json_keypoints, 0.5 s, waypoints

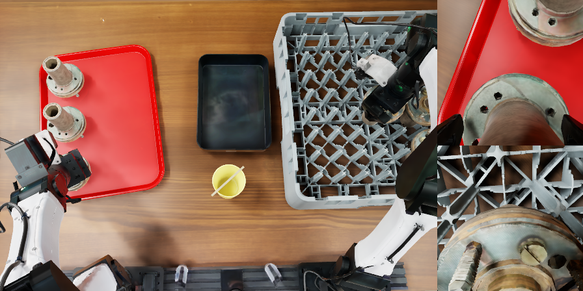R 386 -367 114, 1 -2 -100, 67 -74 2, 93. L 258 386 71, 43 23 -87, 46 -89 -1, 76. Camera 42 30 909, 30 -1 -95, -3 -100 0
{"right": {"points": [384.5, -364.6, 234.1, 347.9, -325.2, 112.9, 424.2, -408.6, 115.5]}, "left": {"points": [206.3, 358.4, 175.7, 280.3, 343.1, 70.9, 236.6, 428.4, 71.4]}}

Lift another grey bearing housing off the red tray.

{"right": {"points": [383.4, -365.1, 216.2, 357.9, -338.7, 96.3, 406.8, -392.2, 96.0]}, "left": {"points": [206.3, 358.4, 175.7, 280.4, 343.1, 71.0, 236.5, 428.5, 71.4]}}
